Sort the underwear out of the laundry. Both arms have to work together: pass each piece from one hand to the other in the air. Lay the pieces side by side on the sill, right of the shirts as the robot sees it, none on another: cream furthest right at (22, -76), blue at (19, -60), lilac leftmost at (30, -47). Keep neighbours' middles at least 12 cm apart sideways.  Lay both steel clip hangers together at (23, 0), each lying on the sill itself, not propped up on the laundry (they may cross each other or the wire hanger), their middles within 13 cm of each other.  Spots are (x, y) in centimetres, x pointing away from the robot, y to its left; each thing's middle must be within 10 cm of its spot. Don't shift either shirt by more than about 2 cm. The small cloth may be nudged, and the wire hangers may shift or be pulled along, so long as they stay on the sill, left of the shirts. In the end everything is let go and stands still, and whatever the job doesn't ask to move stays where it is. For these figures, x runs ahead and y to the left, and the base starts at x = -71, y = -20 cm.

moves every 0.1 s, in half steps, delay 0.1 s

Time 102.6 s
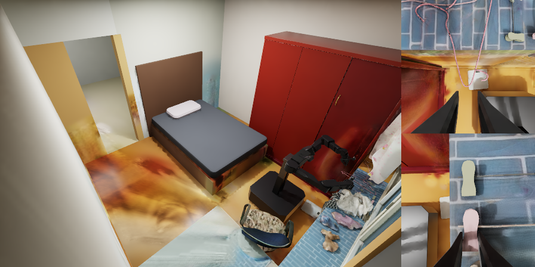C537 R916958600543584532560500420019e821907570 L937930657532587461422500437024e909898751

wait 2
R501502498
R501506498
R501504498500500500518
R500504500502500501518
R500504500502500501515
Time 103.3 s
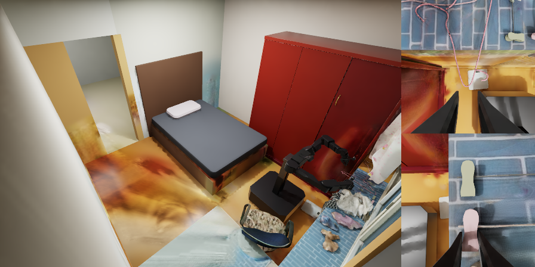C537 R916958600543584532560499420034e821907570 L937930657532587461422500437024e909898751

hold
hold
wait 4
R499498502
R500492500
R498474499
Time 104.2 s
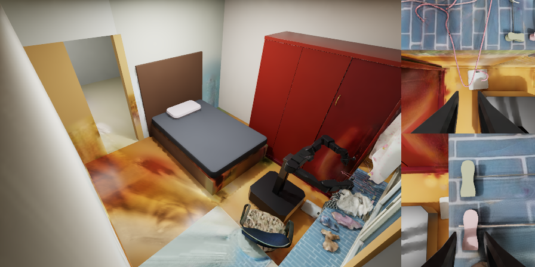C537 R916958600543584533560500420035e821906570 L937930657532587461422500437024e909898751

R498456496
R494430495
R492402494497502495500
R483388499495506493500
R470388496497510495500
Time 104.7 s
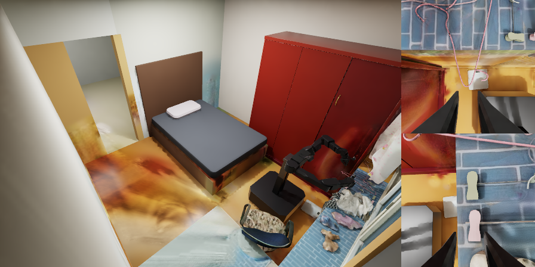C537 R915945601542585532558502418035e819901569 L937930657532587461422500437024e909898751

R456386503497512495500e450454470
R453384511495514496500e450454473
R453394521498508496500
R457404519497506495500
R468430508497506495500
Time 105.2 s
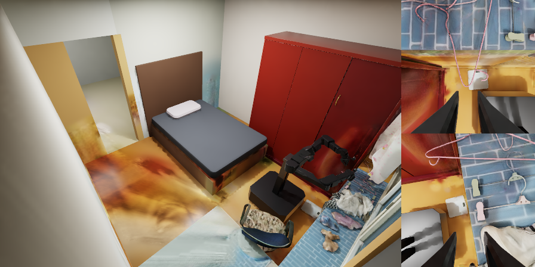C537 R905922605545585526547502412035e811891565 L937930657532587461422500437024e909898751

R477450500497504495500
R485470496
R489478491e484478498
R490480490e484478498
R491482485495502496500
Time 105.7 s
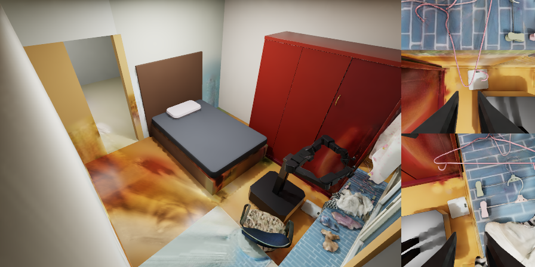C537 R904918606546585526546502411035e808887565 L937930657532587461422500437024e909898751

R492488488
R493488489
R495490491
R498492496
hold
